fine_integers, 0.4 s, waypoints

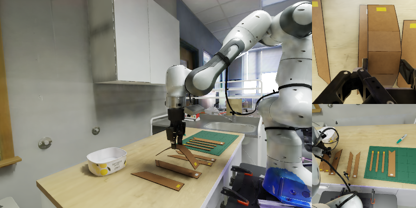R 378 215 128, 0 1 -100, -2 100 1, 51. Camera 49 797 362, 60 -80 -7, -80 -60 -4
37753,21481,12796,309,-31385,-79,5143

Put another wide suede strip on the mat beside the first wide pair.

38652,5942,12530,-154,-31377,-80,1137
